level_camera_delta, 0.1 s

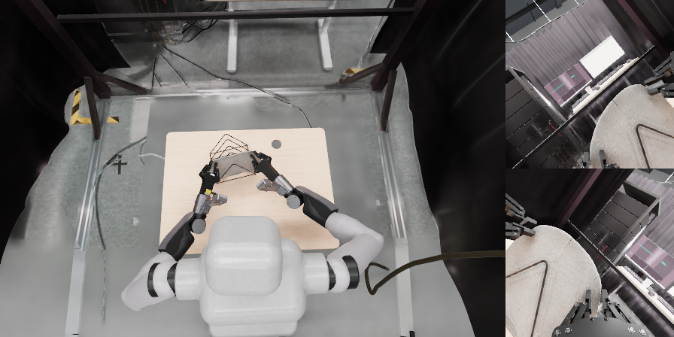R 16 1188 494, -66 -5 75, 61 -62 50, 15. L -155 1189 452, 22 -5 97, 77 62 -14, 15. Camera 1379, 1 94 34, 100 -1 0

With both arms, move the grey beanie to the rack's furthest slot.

R499499504500500500485 L499499504500500500485
